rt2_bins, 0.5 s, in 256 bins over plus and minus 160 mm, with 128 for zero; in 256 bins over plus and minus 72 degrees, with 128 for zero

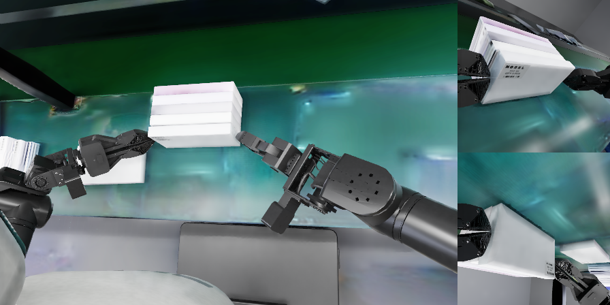R 360 -45 67, 47 77 -44, 19 39 90, 0. L 362 176 66, 42 -78 -47, -74 0 -67, 0. Camera 152 -199 771, 23 24 -94, 5 -97 -23

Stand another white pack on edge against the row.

0 134 126 121 127 128 128 255 134 130 122 128 128 128 255
